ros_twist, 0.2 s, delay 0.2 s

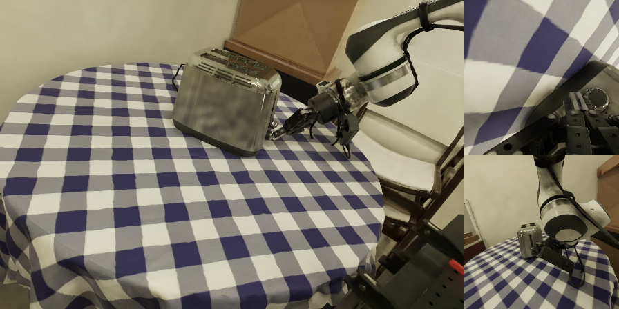R 579 -147 42, 25 74 -62, -32 67 67, 0. Camera 182 413 397, 57 -61 -55, -60 -77 23

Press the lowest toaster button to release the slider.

twist: {linear: {x: 0.012, y: 0.005, z: -0.001}, angular: {x: 0.00, y: 0.00, z: 0.00}}
gripper: {position: 0.000}
